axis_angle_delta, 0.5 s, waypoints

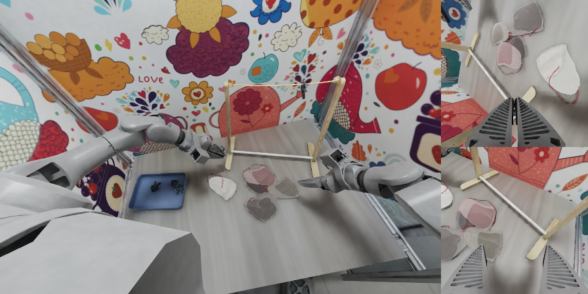R 441 -151 142, 47 31 -83, 70 -70 14, 119. L 475 228 149, 31 -47 -83, -56 62 -55, 7. Base. Head 15 54. Camera 52 41 819, 55 24 -80, 22 -97 -14

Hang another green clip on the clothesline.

right position: 0.0 0.0 0.0; rotation: 0.34 -0.13 -0.93 0.1
left position: 4.4 -19.6 18.5; rotation: -0.91 -0.41 0.04 30.1; gripper: 0.0
base: 0.0 0.0 0.0
head: 0.0 -0.1
